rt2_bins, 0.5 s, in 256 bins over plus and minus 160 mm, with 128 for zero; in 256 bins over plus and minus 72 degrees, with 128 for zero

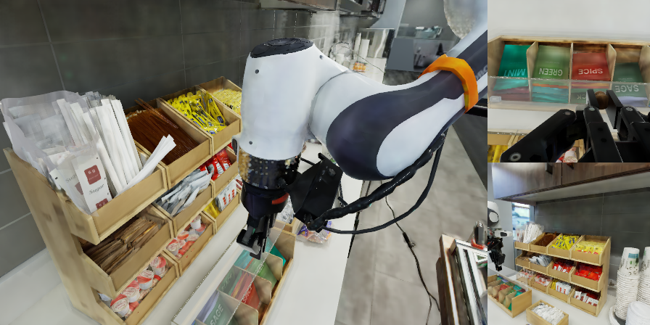R 503 282 200, 5 -5 -100, -4 100 -5, 16. Camera 362 608 571, 42 -77 -48, -87 -49 3

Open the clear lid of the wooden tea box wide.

0 138 129 132 128 139 128 255
